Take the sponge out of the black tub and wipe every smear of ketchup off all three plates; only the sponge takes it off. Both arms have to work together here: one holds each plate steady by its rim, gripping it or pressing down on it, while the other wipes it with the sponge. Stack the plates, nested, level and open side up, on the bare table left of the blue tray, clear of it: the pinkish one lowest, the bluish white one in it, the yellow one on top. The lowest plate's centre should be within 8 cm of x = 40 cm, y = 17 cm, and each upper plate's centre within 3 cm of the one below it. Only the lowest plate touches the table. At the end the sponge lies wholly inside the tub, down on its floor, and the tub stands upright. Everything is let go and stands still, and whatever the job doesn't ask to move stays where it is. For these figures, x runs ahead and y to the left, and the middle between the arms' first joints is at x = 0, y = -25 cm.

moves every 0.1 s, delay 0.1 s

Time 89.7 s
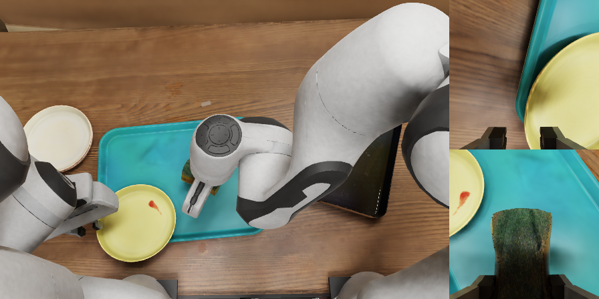C569 R484706313488599506543500590041e556569287 L418712285529592472593480532028e435559267

L502498502
R497500499500496501490 L503502500
R494500498499492501490 L505507499
R488500496498482502490 L506511497
R483500494497474503490 L503514494500503500500
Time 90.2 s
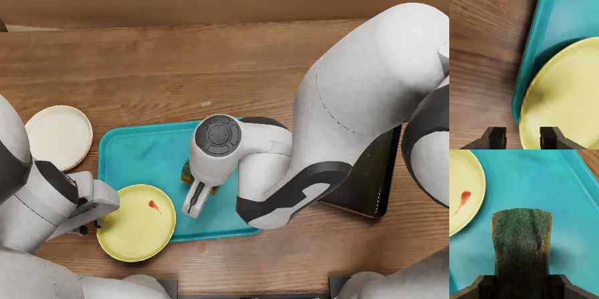C569 R484706313488599506540500592041e556569288 L420713286531592475591479534028e436559268

R479501493495468504490 L499516489499504502500
R478501494495466505490 L494517487498504503500
R478501495494465505490 L492516487498504503500
R477501495494466505490 L491515488498504503500
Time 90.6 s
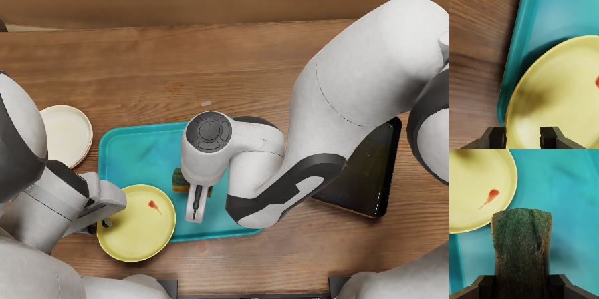C569 R478706310486599500511502599041e558572293 L423715286533592476591477534028e438560271

R477501494493465505490 L491513490498504503500
R476500493493465506490 L491512492498504503500
R475500492493465506490 L491511492498504503500
R474499492493465506490e513532531 L491511492498504502500
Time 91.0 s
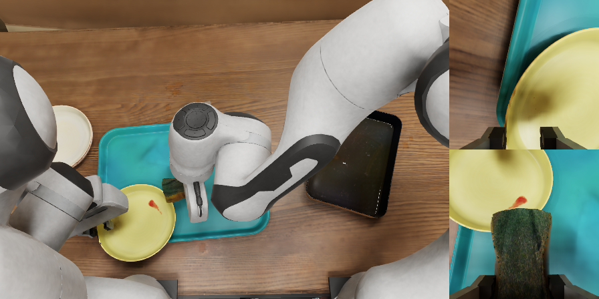C569 R473707309486598490476506597041e562579301 L423716285532592476591477534028e438561275

R472500492493465506490e507533529 L490510492498504502500
R471500492494465506490 L490509492498504502500
R467504490495468506490 L490509492498503503500
R462508488495470505490 L490509492498503503500
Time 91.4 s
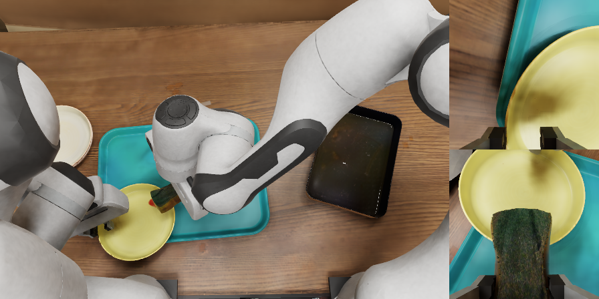C569 R466708306488597480445510583041e563587309 L423717285532592476591477534028e438561276

R464510489496479504490 L490508492498503502500
R468511491497486503490 L491508493498503502500
R479508497498493503490 L493506495498502502500e506507515
R489504502500495502490 L496504498e506505511
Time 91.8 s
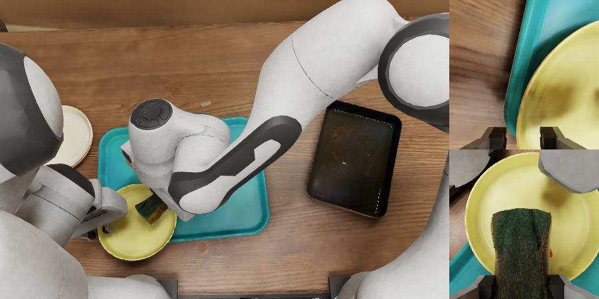C569 R457711302490596474430512570041e559595314 L422718284530592475592478532028e438563278

R496500505501497502490
R499498507501497502490
R500497506501497502490 L501497502
R500497505501497502490 L502497501
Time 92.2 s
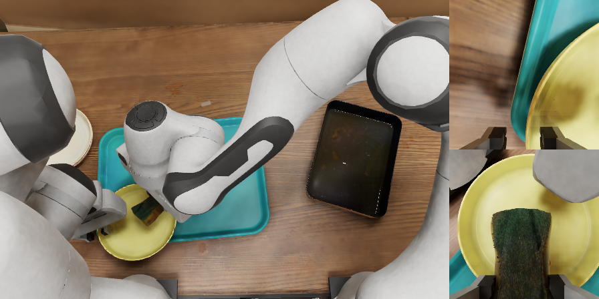C569 R455712302490596473429512569041e557597315 L421720283529592473593480531028e440564282

R500497504 L502497500
R500498503 L503497500
R501498502 L503497500
R500498500 L503498500
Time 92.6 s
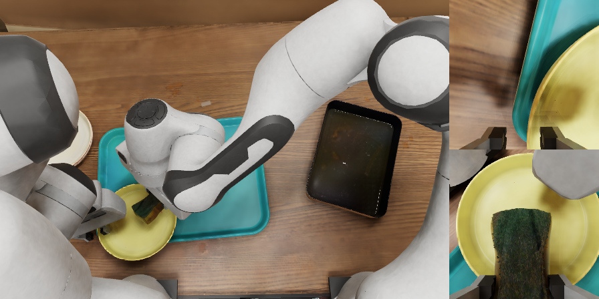C569 R455712303490596473427511568041e557597315 L420719283528592473593481531028e440564282

R500498499 L504498500
R499498498 L504498500
R500499497 L504498500
R500500498 L504498500
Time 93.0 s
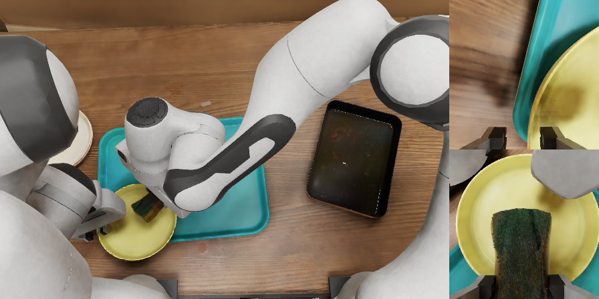C569 R455711304489596474427510567041e558597315 L420719283528592473593481532028e440564282

R501501498 L504498500
L503498500
L503498500
L501499500
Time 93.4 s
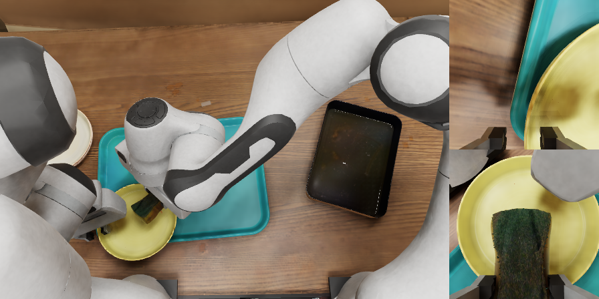C569 R455711303489596473427511567041e558597315 L421719284529592474593480532028e440564281

hold
hold
hold
hold
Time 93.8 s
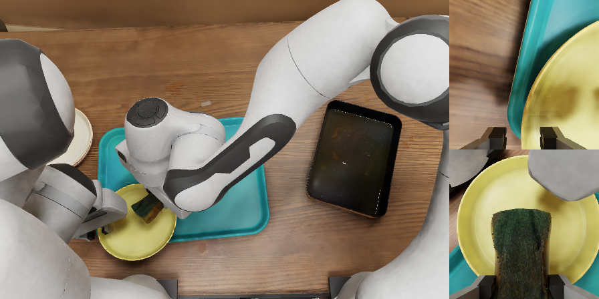C569 R455711303489596473427511567041e558598315 L421719284529592474593480532028e440563280

L499501499499500500472
L499501499499500500472
L499501500499500500487
hold
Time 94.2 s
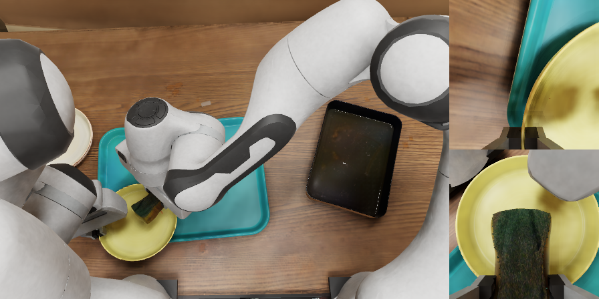C569 R455711303489596473427511567041e558598315 L421719284529592474593479532003e440563280

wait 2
R496502495
R493505489
R489511482
R485516477
R487523477
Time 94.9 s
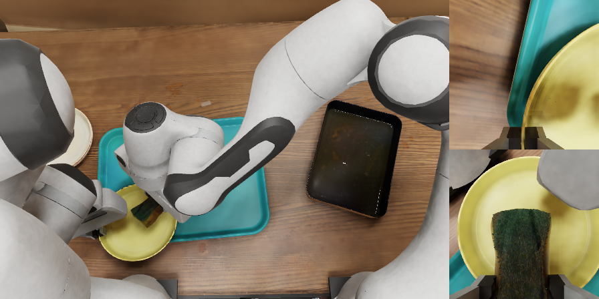C569 R454712300490596473427511567041e556598315 L421719284529592474593479532003e440563280

R490529480
R494529486
R496526491
R494520501
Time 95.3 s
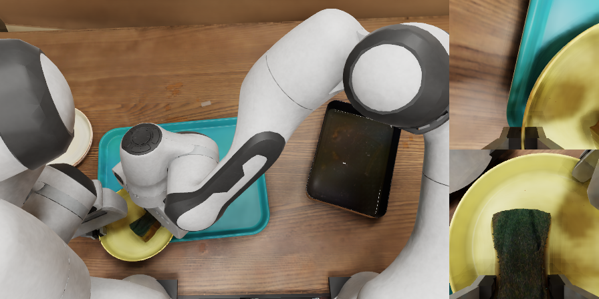C569 R453719293490596473426511567041e551600315 L421719284529592474593479532003e440563280

R493514509 L498501500
R483512518 L498501500
R474513527 L498501500
R469514526 L498501499
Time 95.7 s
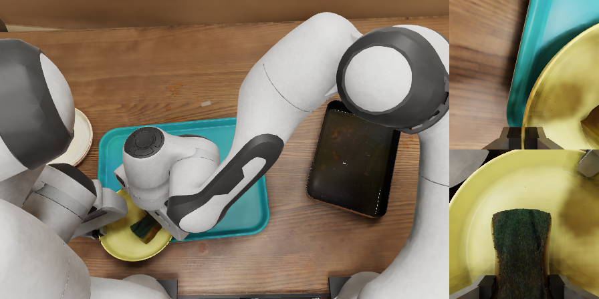C569 R452720294489596473427511567041e550602316 L421719284529592474593479532003e440563280

R467515522
R479514509 Le506502504
R491512500 Le506502504
R506509490
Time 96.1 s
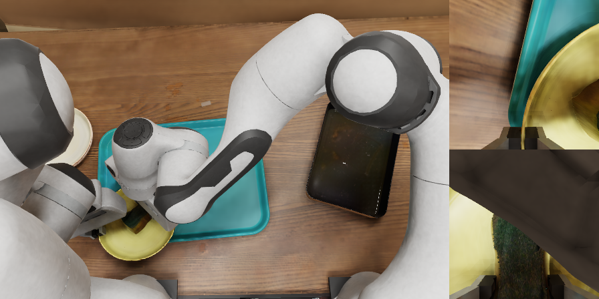C569 R446721299488596474428510569041e548606317 L421719284530592474592479532003e440563280

R517507482e497488494
R521506478e499485493
R525505476
R520506487
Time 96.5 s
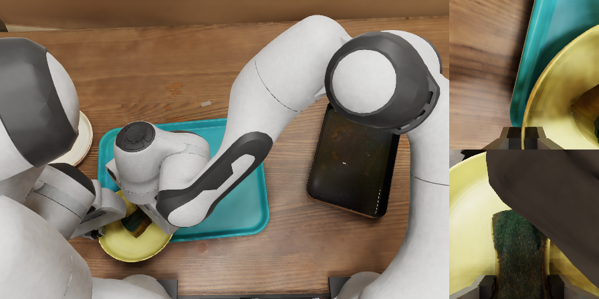C569 R447721296487595473427509568041e548605317 L421719283529592473593480532003e441564281

R515508499
R502510512
R492511521
R485512523
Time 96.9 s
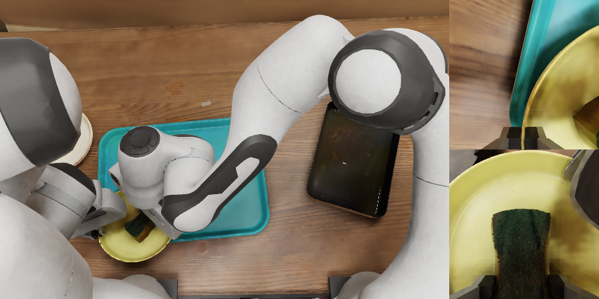C569 R449721294487595473427509567041e548604316 L421719283529592473593480532003e441564281

R478512523
R482505517
R488498511 Le506501503
R499483510 Le507501503
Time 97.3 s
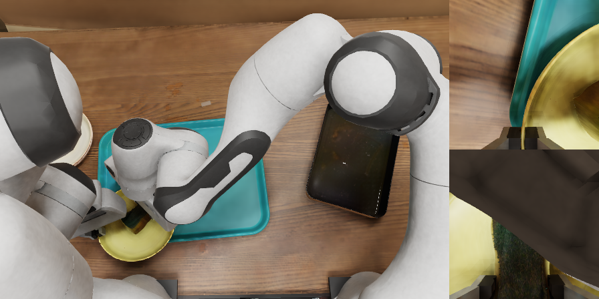C569 R446721299488596475428509569041e548605316 L421719283529592473593480532003e441564281

R507468511
R521460519500503499490
R535458525501507499490
R548468518503516497490
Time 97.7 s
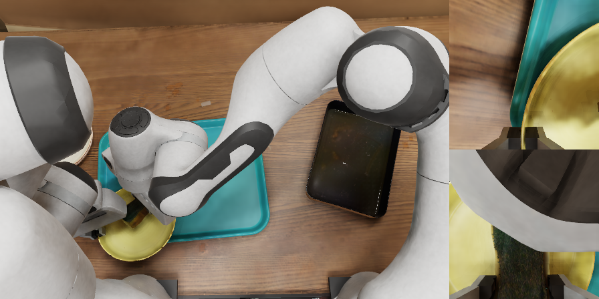C569 R447714302487596473429510570041e552602316 L421719283529592473593480531003e443564282

R555479507505523496490e523440467
R555487495506529495490e512437458
R554491489506532494490
R554491490507534494490
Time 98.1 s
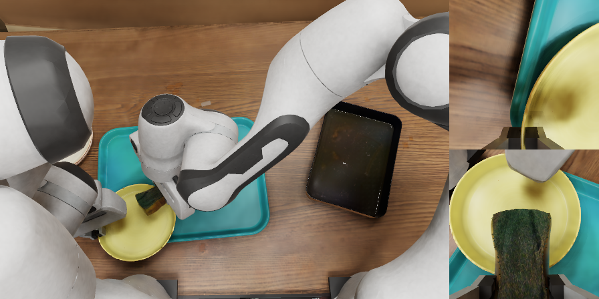C569 R460709305484596478446510584041e561591312 L421719283529592473593480532003e443564283

R553490494508535494490
R553490498509535494490
R554490499509535494490
R550489500510533495490 L499489504
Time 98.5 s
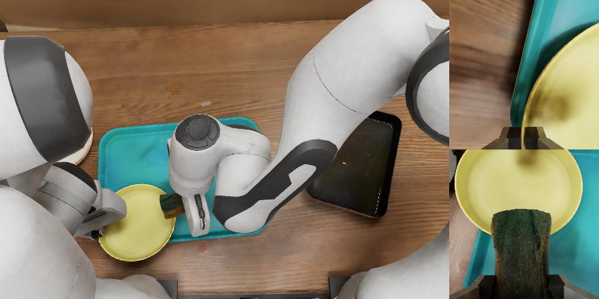C569 R474709301483598486477510597041e561578301 L421719283529592473593480532003e443564282

R547488500510532495490 L497479508e491482460
R536488502509526496490 L493465515505500498498e466472418
R527487504509521497490 L495454522510497495498
R515488506507513499490 L501456523514496493498e440476370
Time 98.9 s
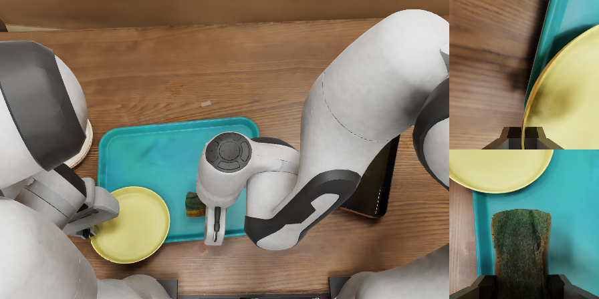C569 R487709299486599495507506600041e558569289 L416715284526591468594483528003e441562276

R507489507506508500490 L506459520517494491498e446484374
R501491508505504501490 L512470516516493491498
R499492508504503502490 L516481511512494493498
R498493508504502502490 L514490506507496497498
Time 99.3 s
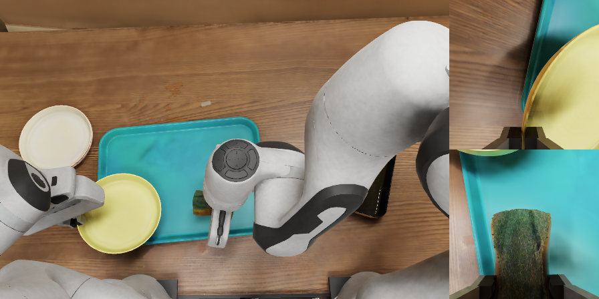C569 R491708298488599499514503599041e557566283 L414706288533592478592473528003e430557253

R498492508504502502490 L510495503503498500498
R499493506503501501490 L506497501
R499494504 L505497502
R500496502 L505497503
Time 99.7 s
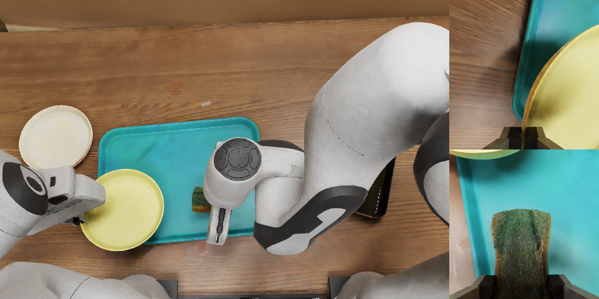C569 R490707300486599501515501599041e556566282 L416705289535592481591471529003e428557246

L504497503502498501498
L503498503
R500501498 L502498502
R499501498
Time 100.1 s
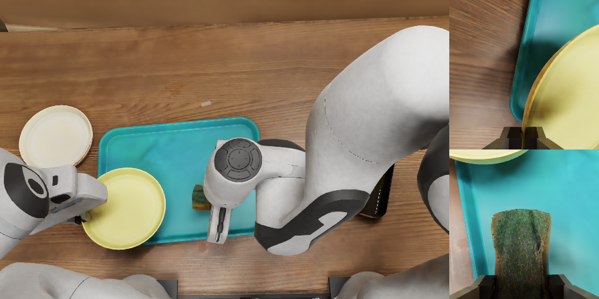C569 R490706301486599503516499599041e556565280 L417704289535592483591471530003e427557244

R499501499
hold
L499502499
L499502499
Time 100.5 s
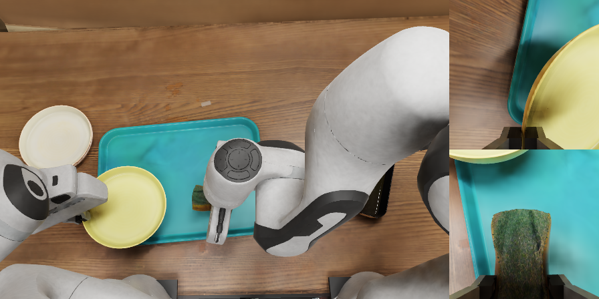C569 R490706300486599502516500599041e556565280 L417703290535592484591471530003e427557242

L499502499
L499502499
L499502499
L499502499
L498502499
L498502499
